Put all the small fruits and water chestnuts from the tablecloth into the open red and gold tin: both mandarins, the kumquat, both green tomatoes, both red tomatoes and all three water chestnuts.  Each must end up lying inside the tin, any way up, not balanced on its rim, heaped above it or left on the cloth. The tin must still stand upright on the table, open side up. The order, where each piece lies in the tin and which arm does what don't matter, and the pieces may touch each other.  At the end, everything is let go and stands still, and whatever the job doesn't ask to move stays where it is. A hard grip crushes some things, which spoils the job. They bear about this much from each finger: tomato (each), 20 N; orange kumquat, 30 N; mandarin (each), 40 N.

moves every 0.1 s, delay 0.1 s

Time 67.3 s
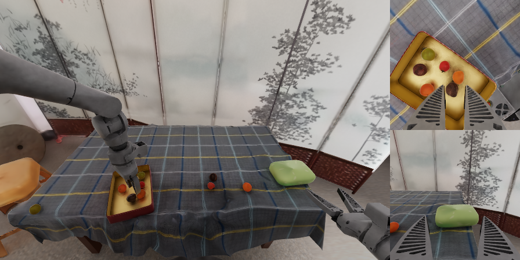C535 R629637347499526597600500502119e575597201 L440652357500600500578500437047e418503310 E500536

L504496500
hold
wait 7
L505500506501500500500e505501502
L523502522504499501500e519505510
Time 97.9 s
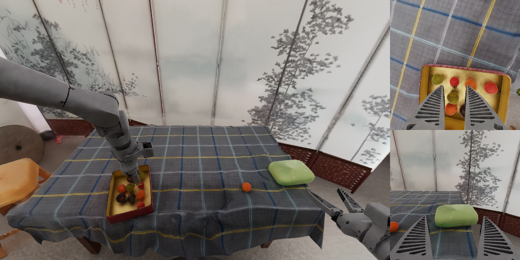C535 R629637347498526597600500502119e575597201 L444651371500598519538518409049e416504309 E500536

L579507533507498492500e539514522
L597509531508497490500e546518523
L611510523507495488500e552523521
L621509512506493487500e556527517
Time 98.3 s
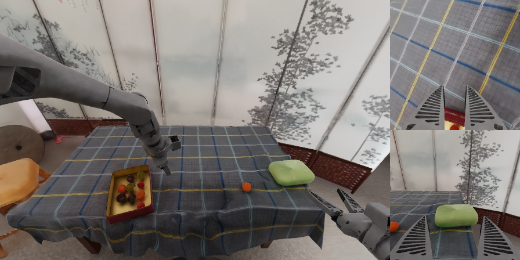C535 R629637347498526597600500502119e575597201 L482652386512594531547523415049e432510317 E500536

L625509499504491486500e558530513
L623509484500489486500e558532507
L615508471497488487500e556531501
L602507461495488489500e551529497
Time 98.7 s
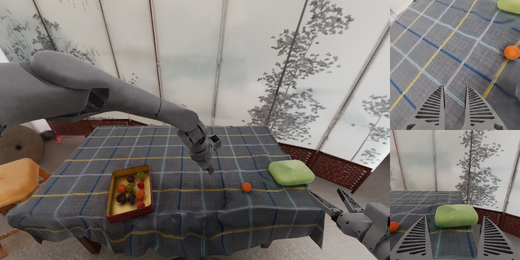C535 R629637347498526597600500502119e575597201 L531653383524590537564514425049e454520321 E500536

L586506456493488491500e544526493
L568505456492489493500e536521492
L549504464494492495500e527515492
L529503478496496497500e516509495
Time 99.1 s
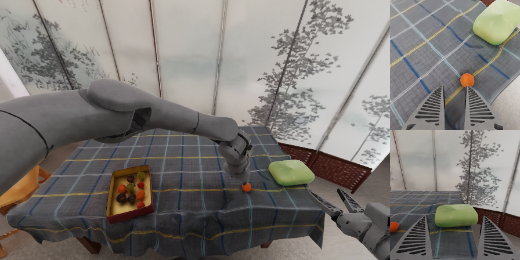C535 R629637347498526597600500502119e575597201 L559654367528591532576500435049e468528319 E500536

L512501491e506505498
L502501499
hold
hold
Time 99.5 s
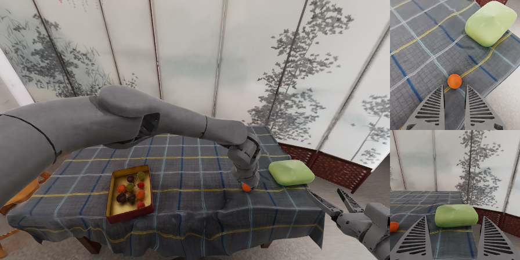C535 R629637347498526597600500502119e575597201 L563655365529591531577498436049e472530318 E500536

hold
L502504504
L505508508
L507511507
L505509504
L505510502
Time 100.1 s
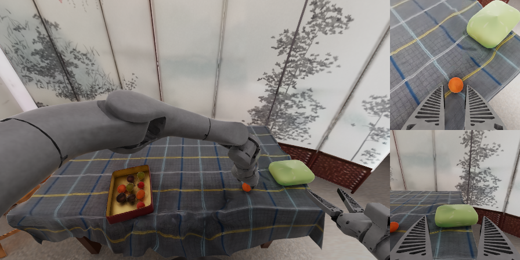C535 R629637347498526597600500502119e575597201 L564658368528591531577498436049e475532317 E500536

L505512503
L505514503
L505514503
L504511502
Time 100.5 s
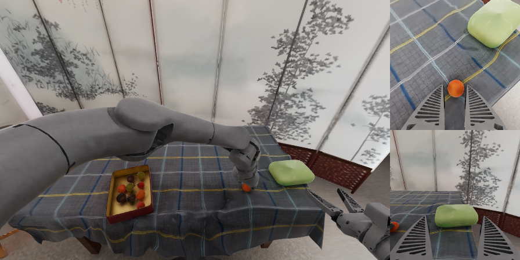C535 R629637347498526597600500502119e575597201 L566663370528591531577498436049e479536315 E500536

L504510501500500500495e505512496
L504511502500500500495e506513495
L502510499500500500495
L501504498500500500495
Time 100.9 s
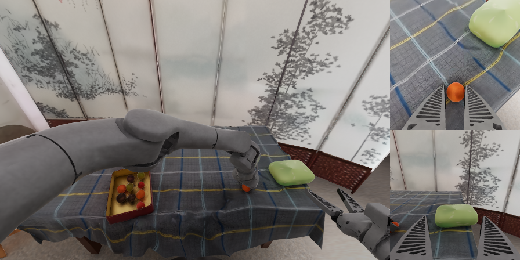C535 R629637347498526597600500502119e575597201 L567666371528591531577498436044e482539313 E500536

L501500500500500500495
L501499500500500500495
L501500500500500500495
L501500500500500500495
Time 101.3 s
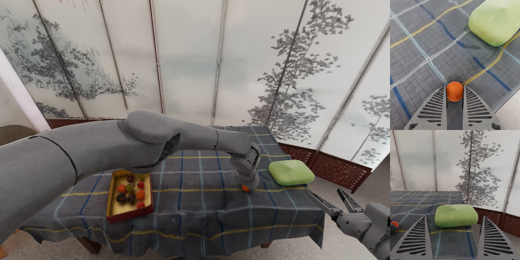C535 R629637347498526597600500502119e575597201 L567666371528591531577498436035e482539313 E500536

L500500500500500500495
L500500499500500500495
L500500499500500500495
L496490497500500500508
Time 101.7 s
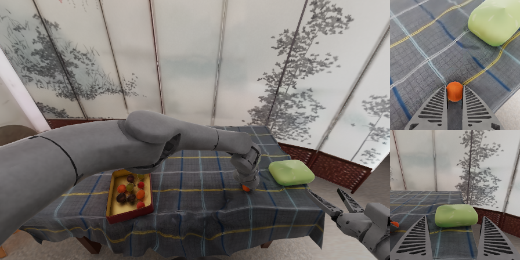C535 R629637347498526597600500502119e575597201 L567666370528591531577498436034e480538314 E500536

L493480494
L484468495
L474463495
L468466501
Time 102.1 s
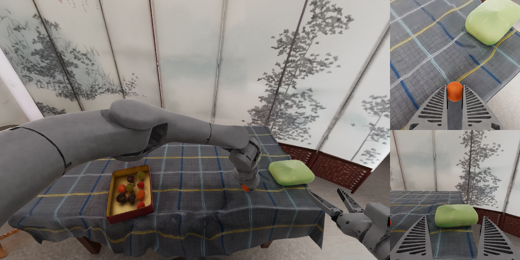C535 R629637347498526597600500502119e575597201 L562656365528591530577498436034e471533318 E500536

L468471506
L481483507
L493493506
L499497502
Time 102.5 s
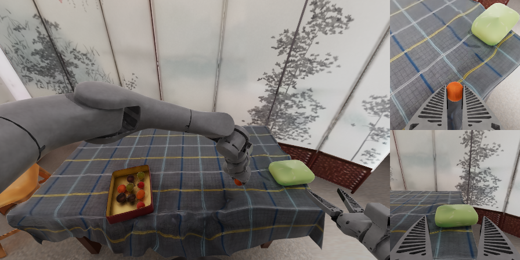C535 R629637347498526597600500502119e575597201 L554650366528591531577498436034e460528321 E500536

L500498501
L501498501
L501498501
L501498501
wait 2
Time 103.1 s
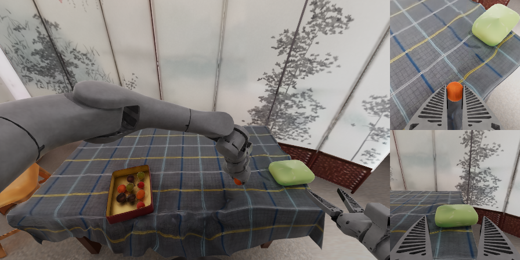C535 R629637347498526597600500502119e575597201 L554649367528591531577498436034e459527321 E500536

hold
L494500505e497499500
L477503518502501502500e489494501
L450506535505502505500e480489502
L424506547505503507500e470483502
L401503554504503509500e461478500
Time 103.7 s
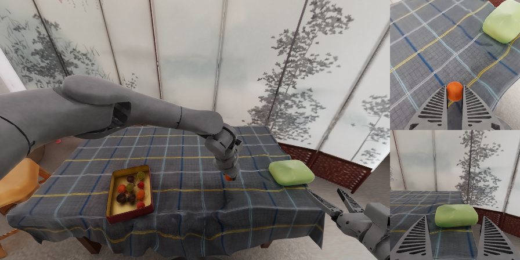C535 R629637347498526597600500502119e575597201 L536652378524591534575505434034e452524321 E500536

L380499552503501511500e455475497
L363496542501500512500e450472493
L354493528498499511500e447472488
L353490511495496510500e447474483
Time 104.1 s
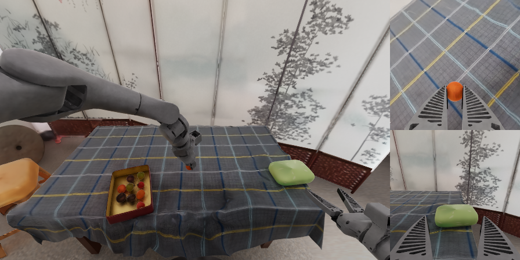C535 R629637347498526597600500502119e575597201 L483653392510593534571517432034e434514318 E500536

L359489493493494509500e449477479
L373490478491494507500e453481477
L392492468490493505500e459485476
L415494465491493503500e466489478
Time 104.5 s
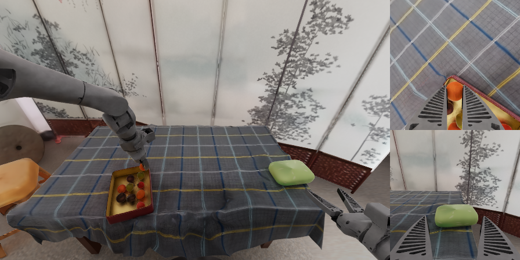C535 R629637347498526597600500502119e575597201 L431651383498598522575516435034e417507310 E500536

L440496468493495501500e474492481
L465497479496497500500e484495488
L485498491e493497494
L495499498
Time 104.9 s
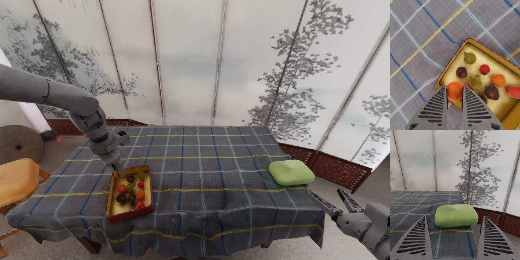C535 R629637347498526597600500502119e575597201 L415650374497599515578512438034e409505305 E500536

L498500498
L498500498
L497500498
L497500498
L498501499
L499500499
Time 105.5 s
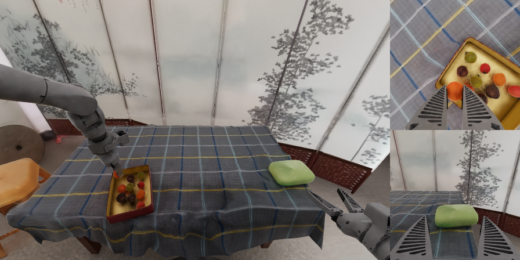C535 R629637347498526597600500502119e575597201 L415649374497599515578512438034e409505305 E500536

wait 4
L499506501
L499512502
L501515503
L502515503
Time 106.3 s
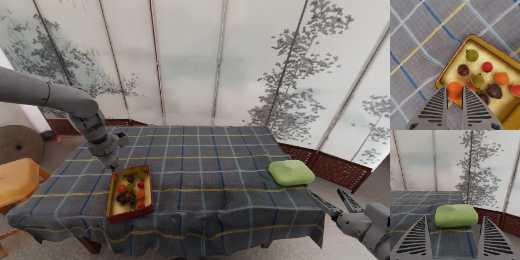C535 R629637347498526597600500502119e575597201 L414653374496599515578512438034e409507306 E500536

L502513503
L501513503
L501514504
L502515503
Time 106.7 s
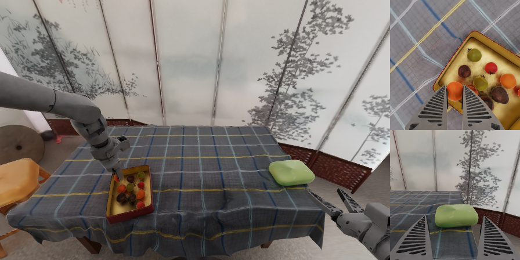C535 R629637347498526597600500502119e575597201 L413659375496599515578512438034e411511308 E500536

L502515503
L502513503
L502511503
L502510503
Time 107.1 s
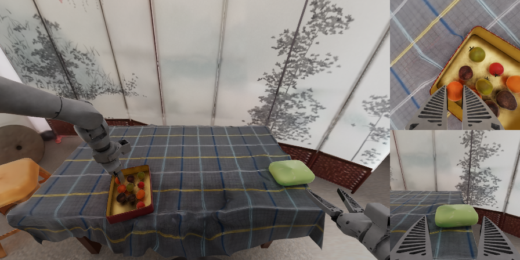C535 R629637347498526597600500502119e575597201 L413664376496599515578512438034e412514310 E500536

L502506502501500500514
L503502502501500500509
L504501501
L504501500
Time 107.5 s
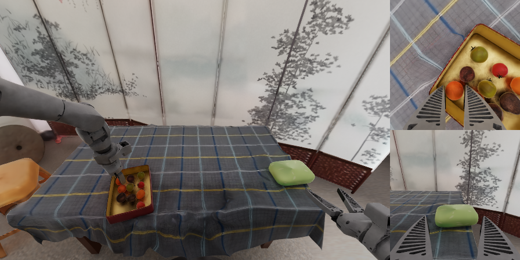C535 R629637347498526597600500502119e575597201 L412665376495599515578513438044e412515310 E500536

L504500501
L503500501
L503488499
L502476496
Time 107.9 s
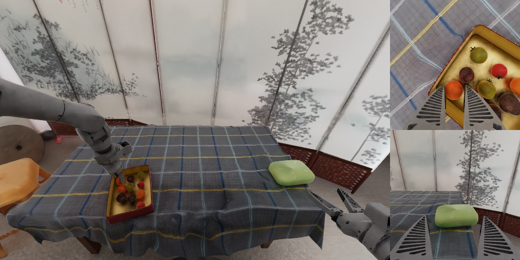C535 R629637347498526597600500502119e575597201 L414664376496599515577513438044e411513309 E500536

L494462488
L489453480
L484456476500499500509
L480462474501499500509
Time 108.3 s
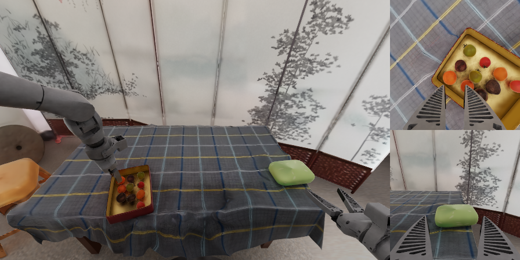C535 R629637347498526597600500502119e575597201 L411649368496599514578512438047e404504299 E500536

L476463469501500500505
L474460468
L475459469
L477458470
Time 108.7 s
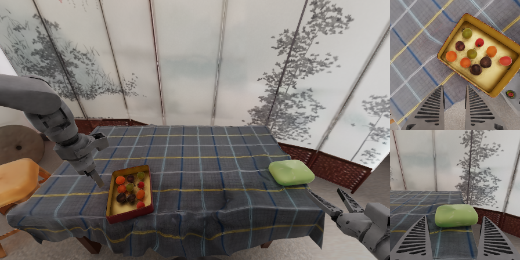C535 R629637347498526597600500502119e575597201 L400636352495599513577512437051e393497283 E500536

L488471486
L500484504503499499500
L500496502
hold
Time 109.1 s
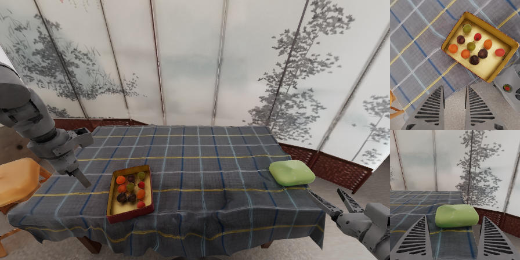C535 R629637347498526597600500502119e575597201 L398629349496599515578513438051e388495272 E500536

hold
hold
hold
hold
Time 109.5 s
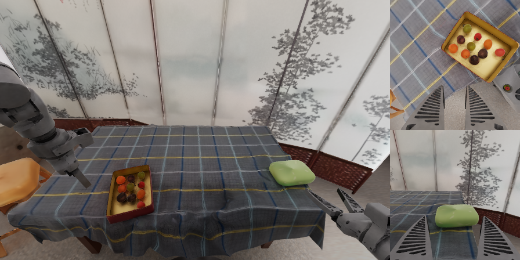C535 R629637347498526597600500502119e575597201 L397629348496599515578513438051e388495272 E500536

hold
hold
hold
hold
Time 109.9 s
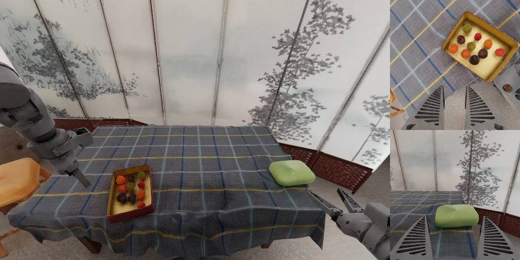C535 R629637347498526597600500502119e575597201 L397629348496599515578513438051e388495272 E500536

hold
hold
hold
hold
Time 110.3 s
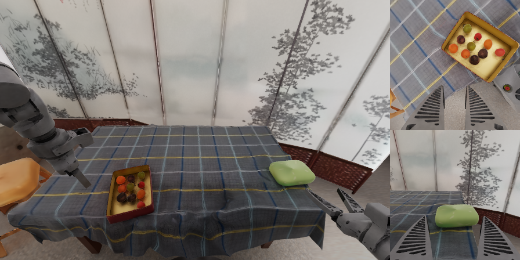C535 R629637347498526597600500502119e575597201 L397629348496599515578513438051e388495272 E500536

done
